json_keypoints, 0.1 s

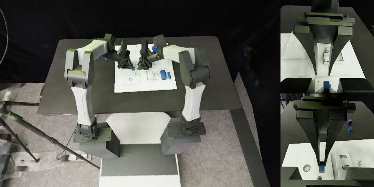R 386 -20 70, 9 86 -50, 100 -10 1, 27. L 382 30 74, -9 -86 -50, -100 9 3, 9. Camera -192 2 830, 46 -2 -89, -6 -100 -1
{"right": {"points": [375.4, -123.7, 129.4, 363.0, -17.9, 69.3, 409.5, -22.4, 70.0]}, "left": {"points": [393.5, 132.7, 134.8, 367.6, 30.9, 74.9, 396.8, 28.3, 73.9]}}

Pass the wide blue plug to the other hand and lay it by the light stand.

{"right": {"points": [361.8, -149.2, 131.4, 345.6, -40.9, 72.2, 411.1, -51.6, 71.8]}, "left": {"points": [390.1, 178.6, 134.0, 371.7, 75.7, 74.2, 391.6, 74.2, 73.9]}}
